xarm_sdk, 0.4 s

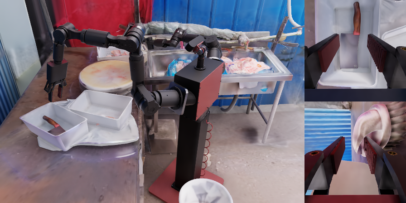R 945 -266 60, 76 63 -17, -13 -11 -98, 33. L 413 685 231, 26 11 -96, 1 -99 -11, 48. Camera -680 1331 1002, 48 -67 -56, -81 -59 0
right.set_servo_cartesian([945.0, -265.6, 60.3, -100.0, 0.1, -50.1])
right.set_gripper_position(328)
left.set_servo_cartesian([413.5, 685.3, 231.2, -173.5, -15.1, -1.3])
left.set_gripper_position(475)

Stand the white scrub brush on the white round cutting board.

right.set_servo_cartesian([953.9, -260.8, 60.1, -98.9, -0.1, -52.2])
right.set_gripper_position(345)
left.set_servo_cartesian([413.4, 685.4, 231.1, -173.5, -15.1, -1.2])
left.set_gripper_position(489)
